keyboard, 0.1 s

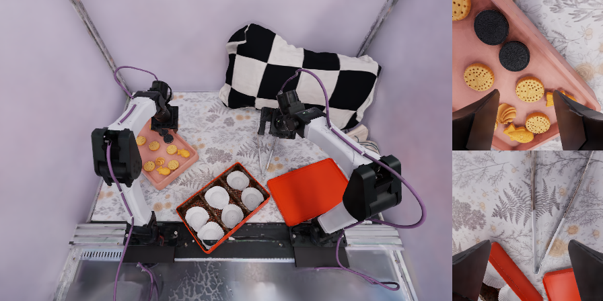R 162 692 486, -21 80 56, 97 25 0, 89. L -267 745 545, -5 93 36, 100 4 2, 58. Camera 857, -2 86 51, 100 2 0

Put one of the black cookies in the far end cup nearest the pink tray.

L> a5 f8 k1 x1
